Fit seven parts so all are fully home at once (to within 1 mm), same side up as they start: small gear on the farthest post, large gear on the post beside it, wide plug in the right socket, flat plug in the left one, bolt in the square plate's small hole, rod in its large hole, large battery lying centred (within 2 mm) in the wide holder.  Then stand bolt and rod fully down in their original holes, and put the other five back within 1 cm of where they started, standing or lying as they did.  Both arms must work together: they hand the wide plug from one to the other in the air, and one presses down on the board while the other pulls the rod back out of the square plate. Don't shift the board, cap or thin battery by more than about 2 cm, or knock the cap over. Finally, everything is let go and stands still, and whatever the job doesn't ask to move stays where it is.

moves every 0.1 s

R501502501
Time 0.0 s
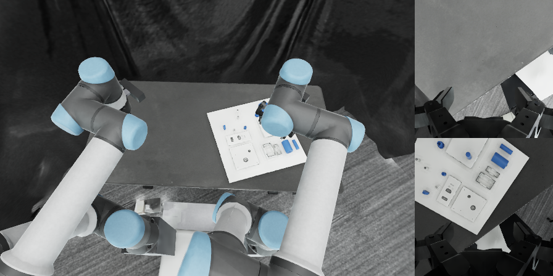C563 R554689352501600499572499431085 L427687358500600501574501433085

R505507505500496500500
R511514510500492500500
R517523514500488500500
R522530517499485501500
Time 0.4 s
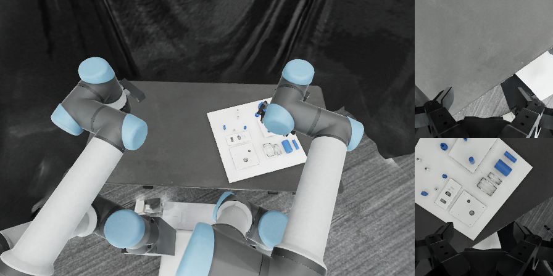C563 R557693356501600500578499437085 L427687358500600501574501433085

R526537518499482501500
R529542518499479501500
R531547516500477501500
R532550515499476501500
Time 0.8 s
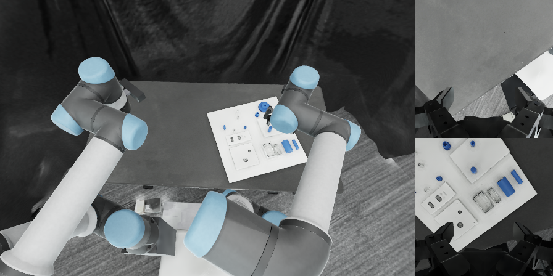C563 R569709364501600500592499462085 L427687358500600501574501433085

R531553512499475501500
R530553508499475500500
R528553504500475501500
R526550501500477501500
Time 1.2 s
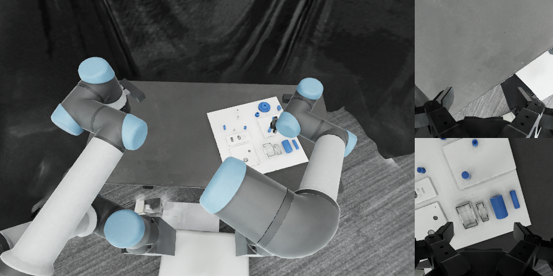C563 R579725368501600500599499489085 L427687358500600501574501433085

R523547498500478501500
R519543496499480500500
R515538495499482501500
R511531495499486501500
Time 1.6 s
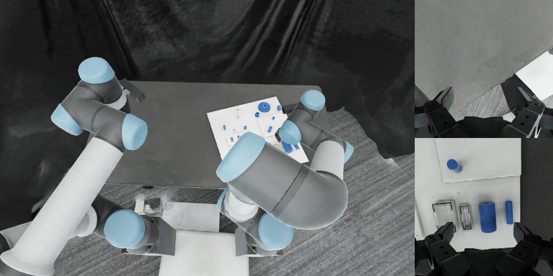C563 R587741368500600500598500517085 L427687358500600501574501433085

R508523494500489501500
R504515495500493500500
R501508497499497501500
R499504498
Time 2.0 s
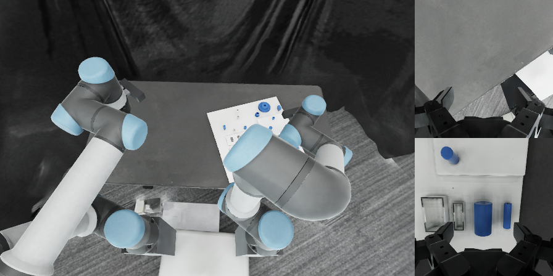C563 R589746367500600500597500525085 L427687358500600501574501433085

R499503498
R499502498
R498502498
R498502498
R499501499
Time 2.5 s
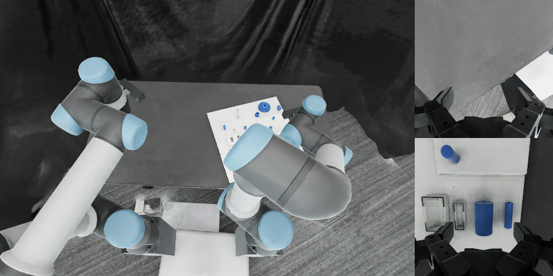C563 R589746366500600499597500525085 L427687358500600501574501433085

hold
hold
R500506500501500500462
R500511500501500499462
R500514500500500499464
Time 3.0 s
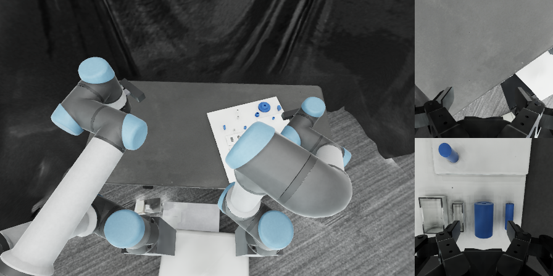C563 R589748366500600500597500525067 L427687358500600501574501433085

R500513500500500500480
R500509500
R500509500
R500508500
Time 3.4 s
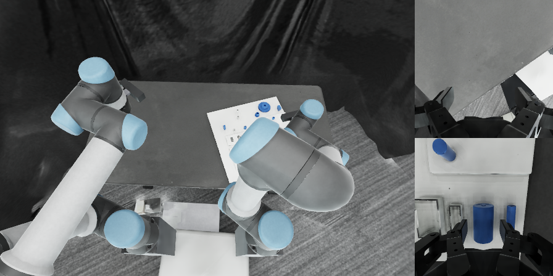C563 R589752367500600500597500525047 L427687358500600501574501433085

R500510500
R500506500
R500503499
R499501499
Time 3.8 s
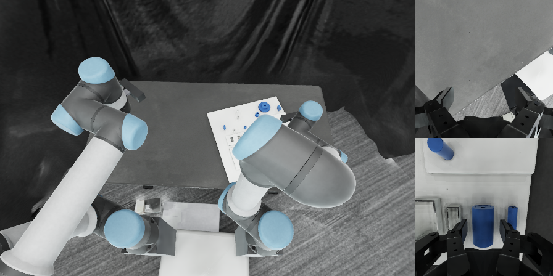C563 R589754367500600500597500525047 L427687358500600501574501433085

hold
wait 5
R500500500500500500460
R500500500500500500460
R500500500500500500460
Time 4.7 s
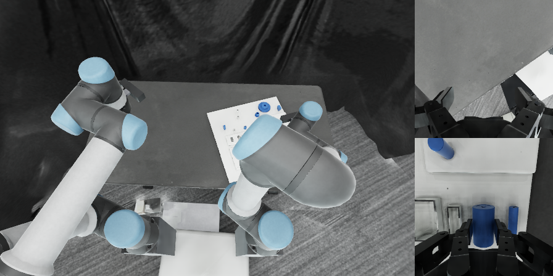C563 R589754366500600500597500525030 L427687358500600501574501433085

R500500500500500500470
R500500500500500500470
R500500500500500500470
R500497500
R500494500
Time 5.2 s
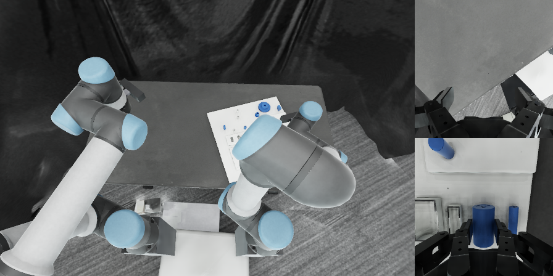C563 R589754366500600500597500525030 L427687358500600501574501433085

R500488500
R501484501
R501483501
R501485501
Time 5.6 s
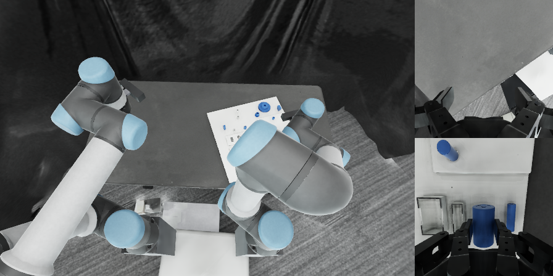C563 R589749366500600500597500525030 L427687358500600501574501433085

R501491501
R502495502
R502498502
R501498501
R501498501
R501498501
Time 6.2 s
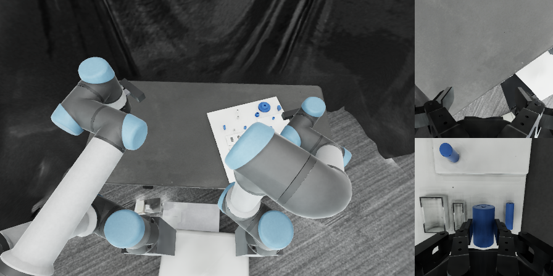C563 R589747366500600500597500525030 L427687358500600501574501433085

hold
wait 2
R486499500498500500490
R455498496495500499490
R429498491492500498490
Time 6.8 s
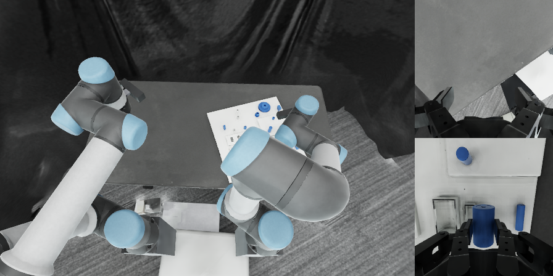C563 R580747365501600496597500525030 L427687358500600501574501433085

R434498488493500498490
R465499492496500499490
R490500497
hold
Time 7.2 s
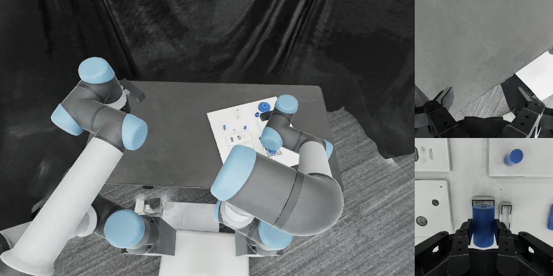C563 R567746363502600492597500525030 L427687358500600501574501433085

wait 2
R499502499
R499503498
R499505499
R500505499
R500505500
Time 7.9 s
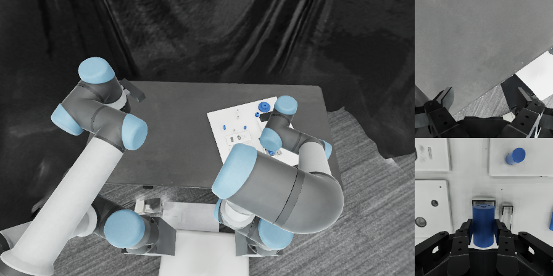C563 R567747363502600492597500525030 L427687358500600501574501433085

R500504499
R500504499
R500504499
R500503500
